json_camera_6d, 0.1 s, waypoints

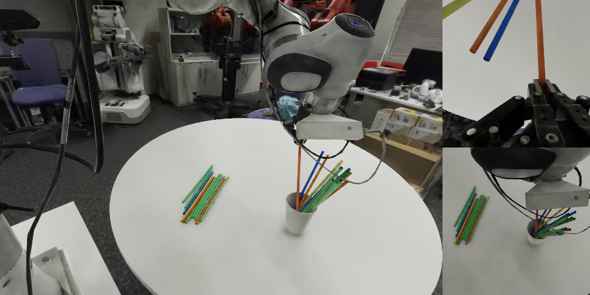R 233 -21 643, 4 53 84, -100 -3 6, 7. Camera 545, 2 -87 -49
{"arm": {"position": [0.233, -0.021, 0.643], "rotation": [-0.056, 0.845, -0.532, -0.998, -0.026, 0.065], "gripper": 0.007}}

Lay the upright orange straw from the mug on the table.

{"arm": {"position": [0.229, -0.081, 0.618], "rotation": [-0.074, 0.874, -0.480, -0.997, -0.056, 0.050], "gripper": 0.000}}
